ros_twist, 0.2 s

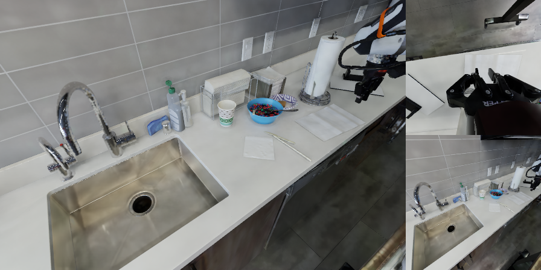R 468 -461 135, -5 -2 -100, 11 99 -2, 36. Camera 167 505 623, 66 -36 -66, -51 -86 -5

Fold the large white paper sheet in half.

twist: {linear: {x: 0.017, y: -0.050, z: -0.042}, angular: {x: 0.00, y: -0.03, z: -0.07}}
gripper: {position: 0.036}
